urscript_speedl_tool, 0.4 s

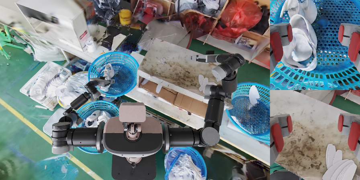R 457 832 708, 0 75 67, 100 0 -1, 106. L -270 1277 801, 17 78 60, 96 1 -27, 106. Camera 1028, 0 88 47, 100 0 0

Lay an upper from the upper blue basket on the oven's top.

speedl(in_tool([0.000, 0.000, 0.000, 0.00, 0.00, 0.00]), a=5) # right
rq_move(1) # right
speedl(in_tool([-0.130, 0.000, -0.022, 0.15, -0.47, 0.22]), a=5) # left
rq_move(0) # left
